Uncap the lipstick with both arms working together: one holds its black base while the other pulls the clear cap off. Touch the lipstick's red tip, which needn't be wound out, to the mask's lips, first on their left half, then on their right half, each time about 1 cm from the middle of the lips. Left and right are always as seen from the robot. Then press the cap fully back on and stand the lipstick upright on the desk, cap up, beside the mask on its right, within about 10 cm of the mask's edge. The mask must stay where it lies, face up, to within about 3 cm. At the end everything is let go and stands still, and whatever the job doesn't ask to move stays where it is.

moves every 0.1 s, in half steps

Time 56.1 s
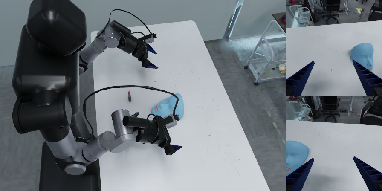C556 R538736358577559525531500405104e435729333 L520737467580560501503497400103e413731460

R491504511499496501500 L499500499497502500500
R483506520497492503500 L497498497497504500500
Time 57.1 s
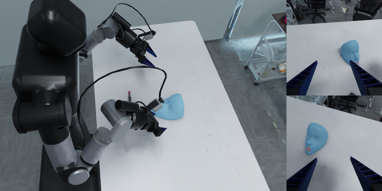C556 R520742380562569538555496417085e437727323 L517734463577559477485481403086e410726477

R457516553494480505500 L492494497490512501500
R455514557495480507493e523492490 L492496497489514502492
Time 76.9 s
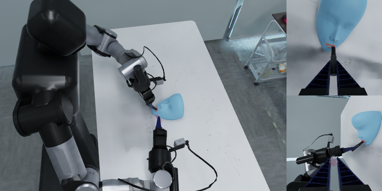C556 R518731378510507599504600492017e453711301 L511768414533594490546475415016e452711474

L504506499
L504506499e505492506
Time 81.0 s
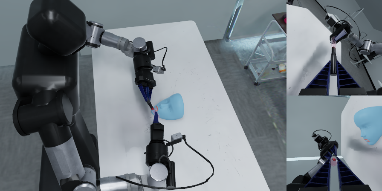C556 R515731384510507599504600492017e451713302 L507733399517517403433429476016e435713490

R499504501
R499504501
R499504501
hold
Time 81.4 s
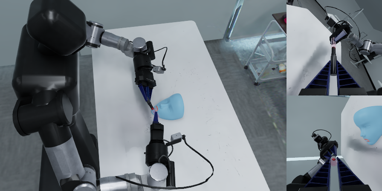C556 R515731384510507599504600492017e450713302 L507733399517516403433429476016e435713490

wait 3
R497502503
R494502505
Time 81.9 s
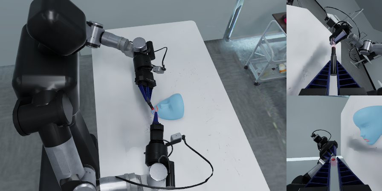C556 R515732384510507599504600492017e450713302 L507733399517516403433429476016e435713490

R494500508
R495498510
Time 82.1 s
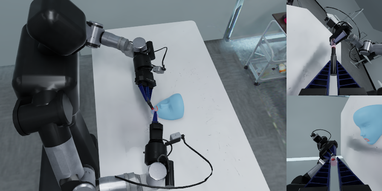C556 R515732385510507599504600492017e450714302 L507733399517516403433429476016e435713490

R495500510
R495500510
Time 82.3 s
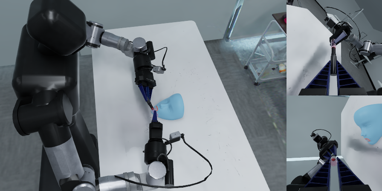C556 R514732386510507599504600492017e449714303 L507733399517516403433429476016e435713490

R495500510
R495502510
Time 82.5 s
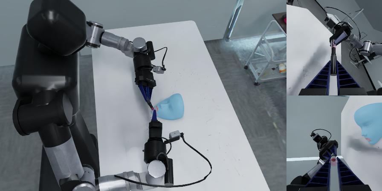C556 R514732387510507599504600492017e449714303 L507733399517516403433429476016e435713490

R495502510
R495500510
